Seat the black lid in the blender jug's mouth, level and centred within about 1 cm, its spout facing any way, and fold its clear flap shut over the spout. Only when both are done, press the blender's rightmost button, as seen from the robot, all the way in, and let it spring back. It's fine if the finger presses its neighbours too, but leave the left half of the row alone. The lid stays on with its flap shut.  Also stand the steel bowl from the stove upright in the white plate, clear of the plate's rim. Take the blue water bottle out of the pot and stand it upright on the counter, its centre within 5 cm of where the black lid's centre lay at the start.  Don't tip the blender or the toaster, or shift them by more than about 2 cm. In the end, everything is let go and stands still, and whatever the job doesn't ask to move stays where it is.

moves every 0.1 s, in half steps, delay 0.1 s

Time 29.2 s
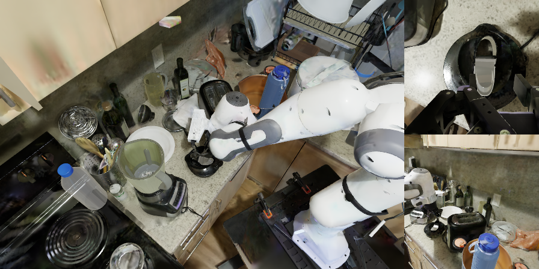C557 R503728381473596504516501599050e593597320

R497498505
hold
hold
hold
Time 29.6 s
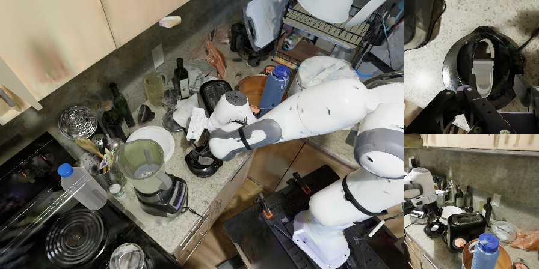C557 R503728381473596504517500599050e593597320

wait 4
R487520497
R474540495500502500500
R463560494
R459570495
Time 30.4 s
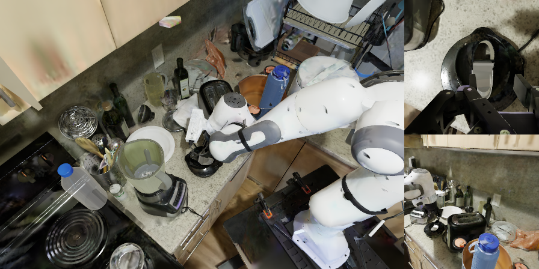C557 R501731381473596506517499599050e591598325

R462570496
R470550498
R480542502
R485534504
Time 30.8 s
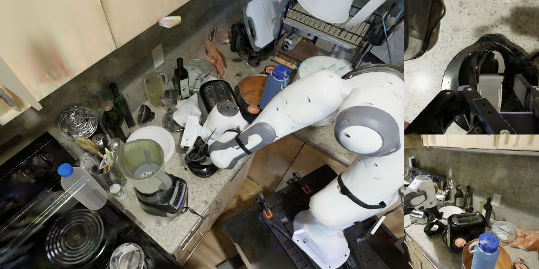C557 R496740380473596504517501599050e588601335

R489532505
R492528502
R494526502e472510506
R495524504e471510500
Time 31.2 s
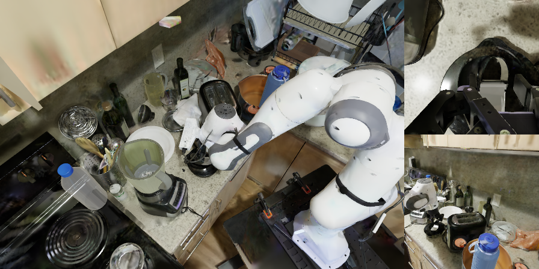C557 R495744381472596504517501598050e585604339

R494522502
R492520502
R497518503
R499512504
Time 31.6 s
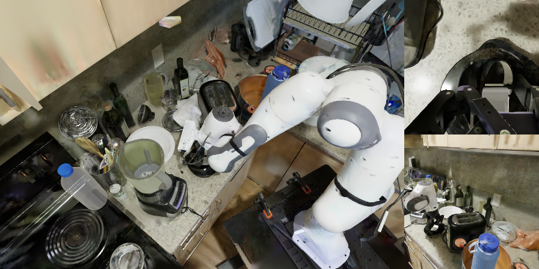C557 R494746381473596504518501598050e582605339

R502508506
R502504506502500499460
R501502504502498499460
R503500503502498499460
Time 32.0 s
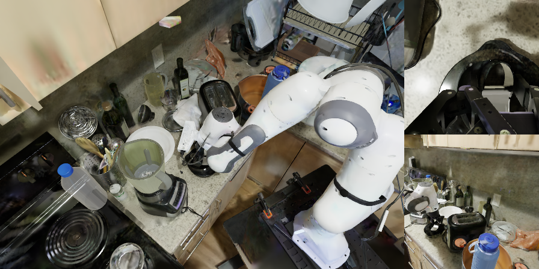C557 R493747381473596504518501598040e581606340

R502500501502498499460
R504500501500498500461
R506500500500498500461
R506500500
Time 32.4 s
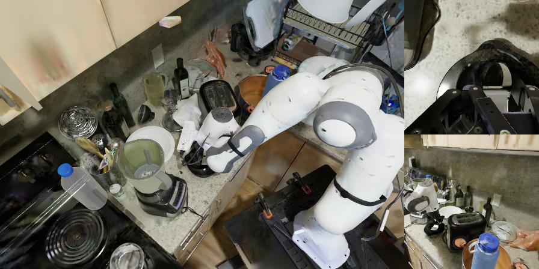C557 R493747381472596505518500598040e581606340

R506500498
R506500498
R506500498
R506500498
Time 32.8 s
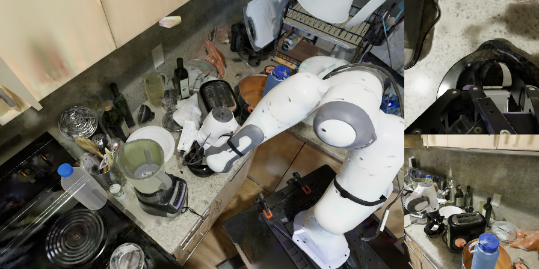C557 R493747381472596504518500598040e581606340

R506500498
R506500498
R506500498
R506500498
R506500498
R506500498
R506500498
R506500498
R506500498
R504500499
hold
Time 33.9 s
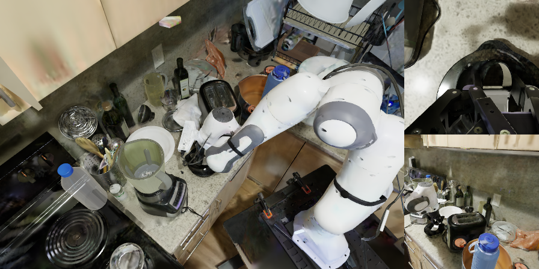C557 R494747381472596505517500598040e581605339

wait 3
R499476498
R499450498
R496398495
R490350493
